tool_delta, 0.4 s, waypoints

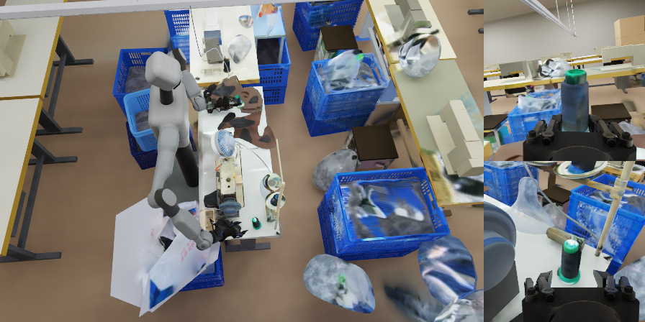R -14 2019 582, 70 58 42, 60 -14 -79, 66. L -40 1963 1477, 97 12 21, 19 14 -97, 39. Camera 2148, -1 89 45, 100 1 0

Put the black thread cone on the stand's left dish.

R503501576500501501501 L466378446533491494461
